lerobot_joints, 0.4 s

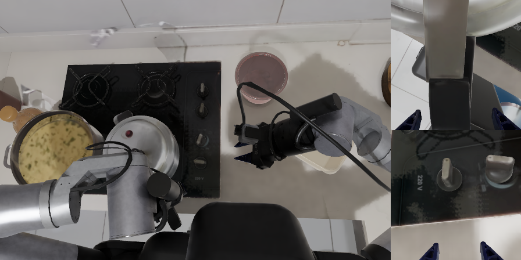R joints -57 -67 37 -121 -109 66 -114, 294 -32 99, -8 72 -69, 99 -4 -15, 35. L joints 20 136 74 -142 143 77 -21, 146 149 178, -1 3 -100, 53 -85 -3, 61. Camera 149 3 863, 26 11 -96, 3 -99 -10
{"right_j1.pos": -57.3, "right_j2.pos": -67.5, "right_j3.pos": 36.7, "right_j4.pos": -121.3, "right_j5.pos": -109.0, "right_j6.pos": 65.9, "right_j7.pos": -114.3, "right_grip.pos": 34, "left_j1.pos": 19.6, "left_j2.pos": 136.1, "left_j3.pos": 73.7, "left_j4.pos": -141.8, "left_j5.pos": 142.9, "left_j6.pos": 76.5, "left_j7.pos": -21.0, "left_grip.pos": 59}

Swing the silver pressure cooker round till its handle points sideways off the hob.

{"right_j1.pos": -56.8, "right_j2.pos": -68.0, "right_j3.pos": 35.9, "right_j4.pos": -121.1, "right_j5.pos": -109.4, "right_j6.pos": 66.3, "right_j7.pos": -114.7, "right_grip.pos": 34, "left_j1.pos": 19.7, "left_j2.pos": 136.0, "left_j3.pos": 73.6, "left_j4.pos": -142.6, "left_j5.pos": 142.4, "left_j6.pos": 76.0, "left_j7.pos": -21.2, "left_grip.pos": 40}
